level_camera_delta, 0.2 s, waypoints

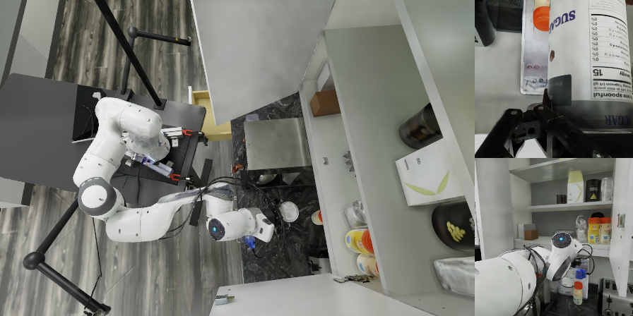R 203 1001 101, 78 58 21, -26 -1 97, 71. Camera 1421, 0 95 31, 100 0 0

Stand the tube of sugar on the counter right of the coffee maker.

R493551503502501499460
